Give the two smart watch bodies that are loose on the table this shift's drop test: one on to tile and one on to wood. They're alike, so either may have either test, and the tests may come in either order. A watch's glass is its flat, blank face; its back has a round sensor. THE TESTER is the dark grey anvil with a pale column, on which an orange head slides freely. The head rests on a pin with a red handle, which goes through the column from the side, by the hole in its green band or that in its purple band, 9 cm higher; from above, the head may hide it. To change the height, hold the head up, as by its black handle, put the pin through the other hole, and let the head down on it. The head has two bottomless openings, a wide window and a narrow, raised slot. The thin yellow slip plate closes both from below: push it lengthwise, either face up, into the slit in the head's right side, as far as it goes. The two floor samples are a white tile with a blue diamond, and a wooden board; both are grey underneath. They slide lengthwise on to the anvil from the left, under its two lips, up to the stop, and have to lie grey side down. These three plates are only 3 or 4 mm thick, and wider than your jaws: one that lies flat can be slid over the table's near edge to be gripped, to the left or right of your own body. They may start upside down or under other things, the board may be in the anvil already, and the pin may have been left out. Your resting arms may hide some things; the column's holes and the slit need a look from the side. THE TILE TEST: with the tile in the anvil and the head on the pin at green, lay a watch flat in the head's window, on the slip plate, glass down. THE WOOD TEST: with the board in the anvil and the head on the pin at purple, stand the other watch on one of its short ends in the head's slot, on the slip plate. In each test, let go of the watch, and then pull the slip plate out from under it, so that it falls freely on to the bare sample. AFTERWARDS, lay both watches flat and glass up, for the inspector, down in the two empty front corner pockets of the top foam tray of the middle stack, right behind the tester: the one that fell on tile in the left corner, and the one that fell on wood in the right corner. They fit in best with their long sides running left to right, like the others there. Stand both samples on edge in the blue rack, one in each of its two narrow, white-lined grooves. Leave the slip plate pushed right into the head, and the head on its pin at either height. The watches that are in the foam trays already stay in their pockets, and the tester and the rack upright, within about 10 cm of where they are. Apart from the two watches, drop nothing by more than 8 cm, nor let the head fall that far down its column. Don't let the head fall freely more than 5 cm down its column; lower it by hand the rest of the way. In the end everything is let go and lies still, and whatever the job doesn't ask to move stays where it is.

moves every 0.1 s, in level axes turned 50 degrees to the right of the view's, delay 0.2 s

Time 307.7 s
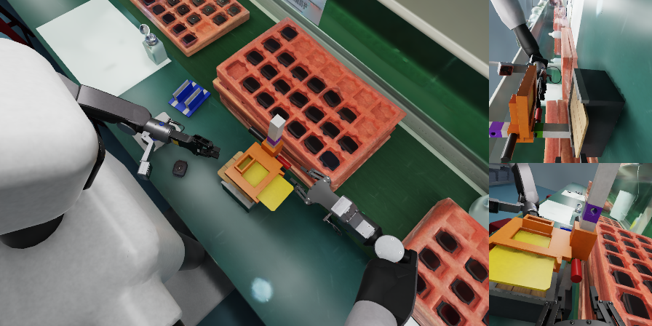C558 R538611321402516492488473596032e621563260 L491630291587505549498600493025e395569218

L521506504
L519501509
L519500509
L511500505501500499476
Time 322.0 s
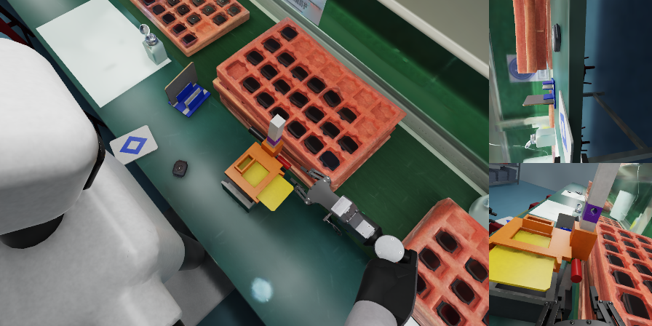C558 R538611321402516492488473596032e621563260 L434648227480516597502599485027e458561154

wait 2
L497501509
L493503518
L492502522
L494501520e483504502
L497500511500501500473e485501501
L502500505500502499473
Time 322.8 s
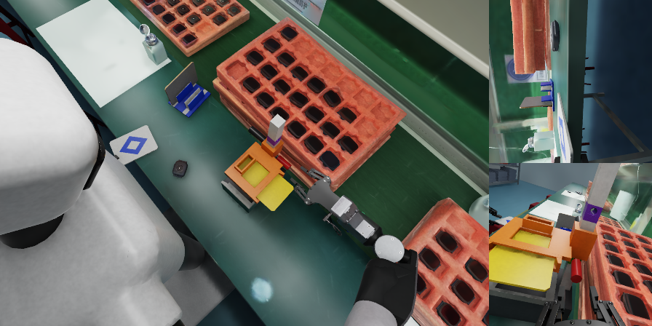C558 R538611321402516492488473596032e621563260 L431649233478516596502599484027e456563154

L500500500500500500485
L499501499500500500495
L499501499500500500494
L499501499499500500494
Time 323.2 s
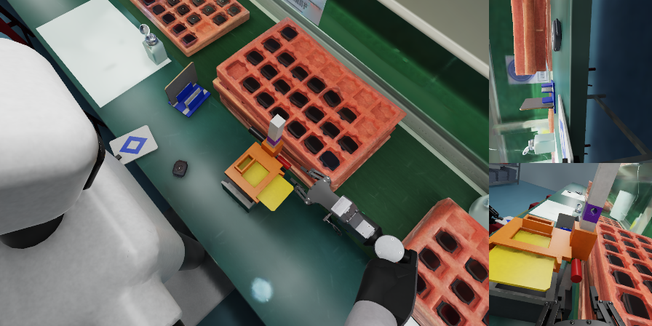C558 R538611321402516492488473596032e621563260 L432649235481515597502599485006e454563155

hold
hold
hold
hold
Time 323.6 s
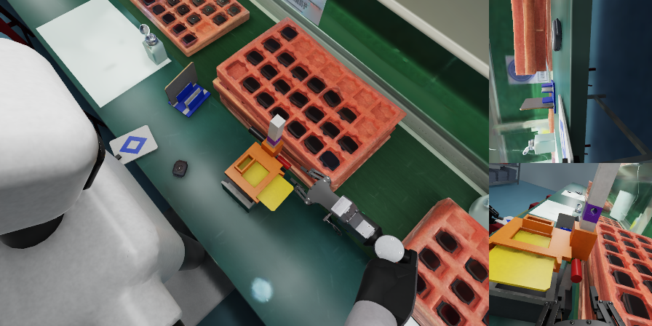C558 R538611321402516492488473596032e621563260 L431649235481515597502599485006e454563154

L500488500503500501494
L500474501507500501494
L509468518509510501495
L517471534508520502500e465496503
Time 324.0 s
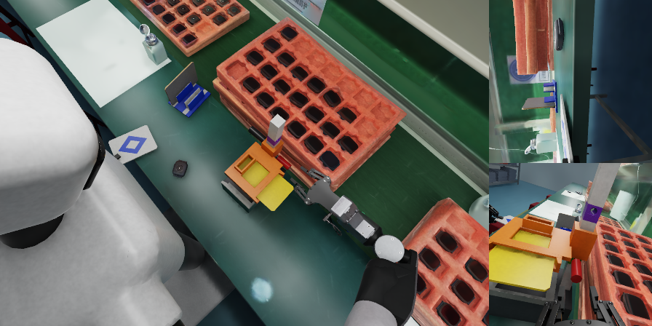C558 R538611321402516492488473596032e621563260 L431645235481512597501599488004e451562154

L522472549509528502500e451502509
L526476554507532501500
L527478556507532501497
L529478555507532501497
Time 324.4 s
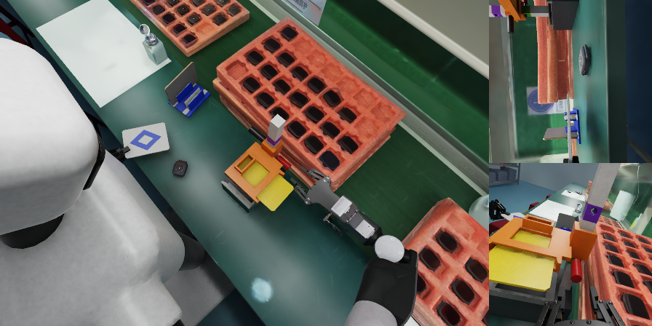C558 R538611321402516492488473596032e621563260 L440637250516504599497600496004e438562158

L532481553505532500497
L535483551504533499497
L539488549502533498497
L540492548501532498497
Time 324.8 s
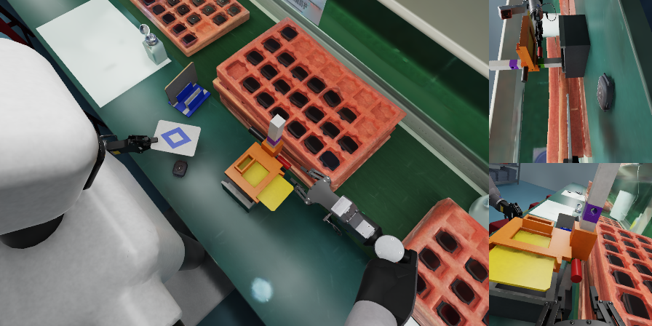C558 R538611321402516492488473596032e621563260 L452632270558501582497600501004e419568172

L539494542500528499497
L536494538500525499497e485524560
L530497524501515499497e495518539
L523500515502505499497
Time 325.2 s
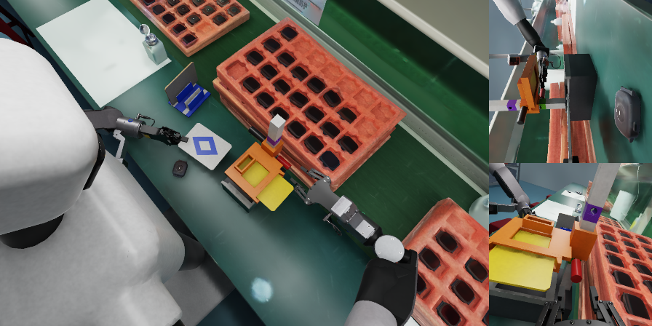C558 R538611321402516492488473596032e621563260 L468632285585502552499600499004e410577190

L515500504
L506496501
L502495501
L502495501
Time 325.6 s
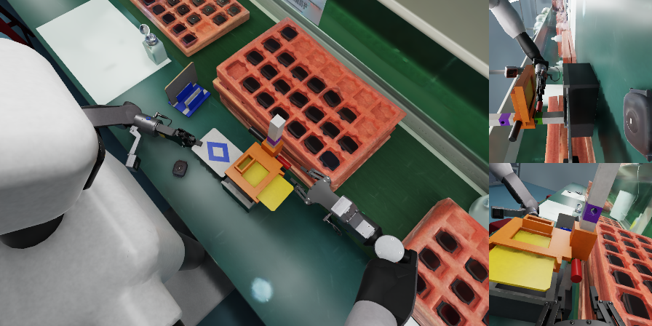C558 R538611321402516492488473596032e621563260 L473633289588502548498600499004e409582198

L502495501
L502495501
L502496500
L501498500
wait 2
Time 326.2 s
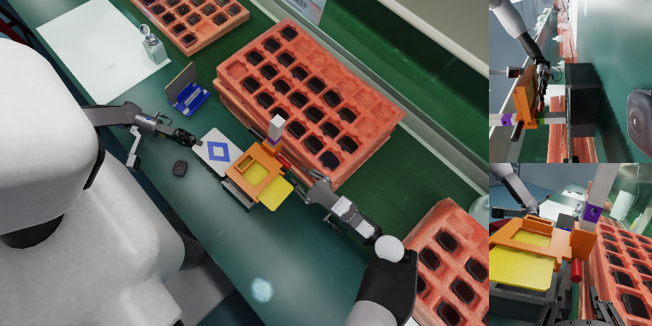C558 R538611321402516492488473596032e621563260 L473632289588501548499600500004e409582198

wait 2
L504500500
L508500501
L510500501
L510501501
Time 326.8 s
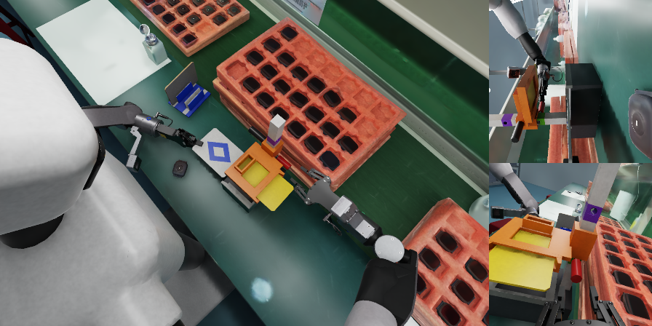C558 R538611321402516492488473596032e621563260 L475632289588501548499600500004e410582198

L511502501
L513502502
L518501502
L522500503
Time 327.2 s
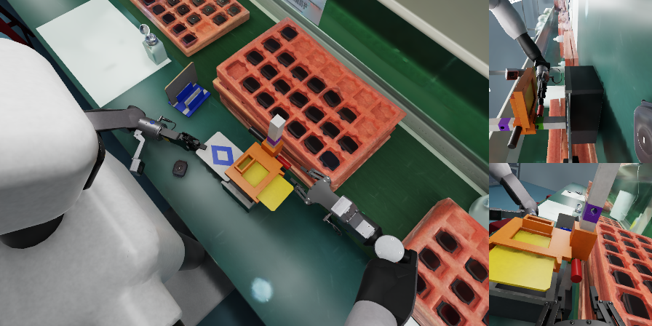C558 R538611321402516492488473596032e621563260 L479632290588500548499600500004e412584198

L528499503
L531499503
L532499503
L532499503
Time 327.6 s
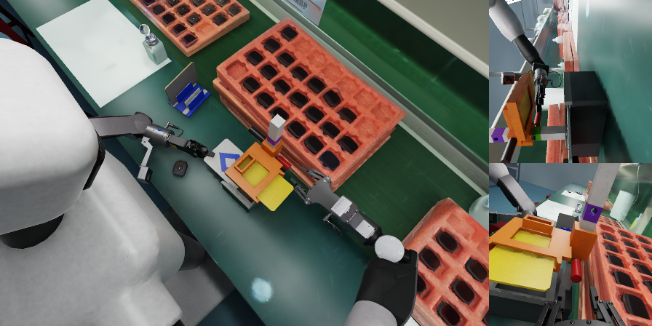C558 R538611321402516492488473596032e621563260 L490632291588501548499600500004e416587197

L524499503
L516500502e504504505
L511500502e501502504
L510500500
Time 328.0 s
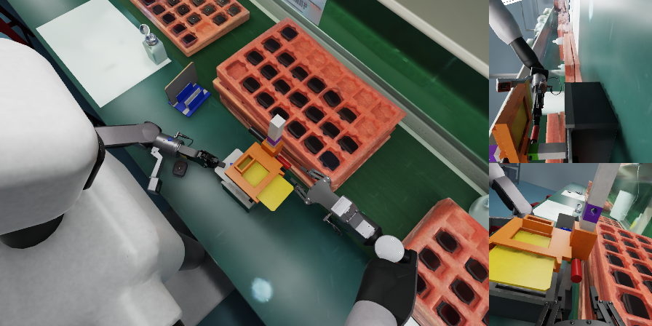C558 R538611321402516492488473596032e621563260 L499632292587500548500600500004e421590197

L506499500
L502499500
hold
hold
